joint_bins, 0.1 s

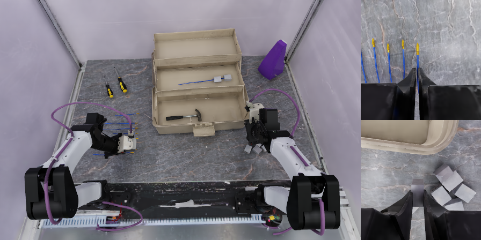R joints 2 67 32 -19 -5 -10, 268 -282 63, 59 12 -80, 23 -97 2, 16. L joints 4 68 35 -51 35 91, 190 245 57, 12 -58 -80, -99 -5 -11, 1. Camera -166 -18 943, 50 3 -86, 2 -100 -2

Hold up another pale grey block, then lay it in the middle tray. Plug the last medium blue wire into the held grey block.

128 128 128 128 128 128 0 128 128 128 128 128 128 0
